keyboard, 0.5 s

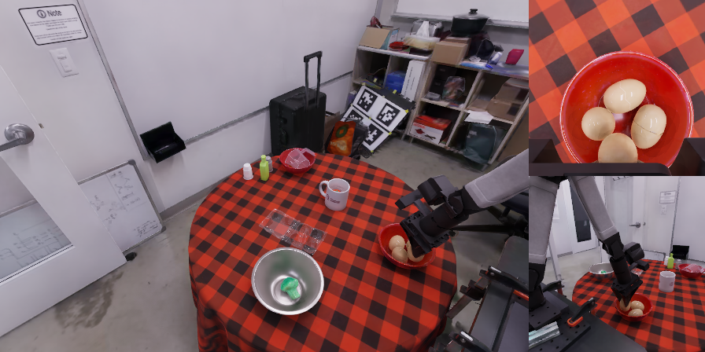R 426 679 461, -17 94 29, 87 0 49, 39. Camera 761, -3 63 78, 100 5 0

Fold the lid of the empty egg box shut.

> z13
